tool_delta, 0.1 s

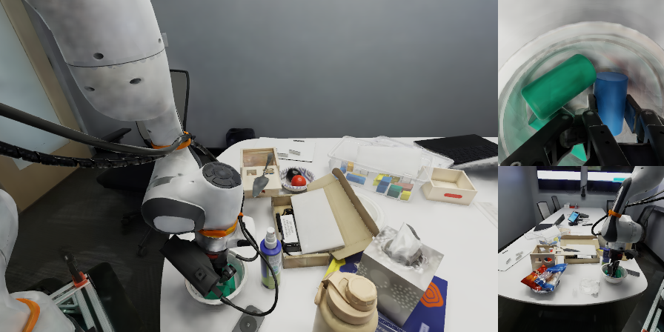R -127 572 384, -20 98 9, -76 -21 62, 31. Camera 602, -2 54 84, 100 5 0

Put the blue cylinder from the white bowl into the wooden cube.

R500501496500501501469
